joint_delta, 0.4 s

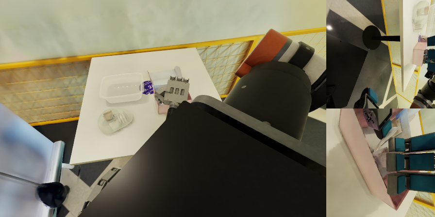R joints 103 -93 37 88 85 116 79, 429 -499 67, 22 -16 -96, 14 98 -13, 0, tips -98 -73 130, -82 -84 114, -50 -87 92, -26 -103 87. L joints -69 -85 -43 86 -143 -45 -35, 213 1 73, -7 -47 -88, 78 -57 25, 143, tips -105 37 147, -156 203 128, -126 220 127, -95 236 126. Torso joints 497. Base. Head -52 53. Camera 104 -52 690, 38 -47 -80, -79 -62 -1

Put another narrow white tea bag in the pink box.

R500500500500500500500522t500503502i496494507m492485521r499499503 L500500500500500500500501t500500500i500500500m500500500r500501500 B500500500 E500500
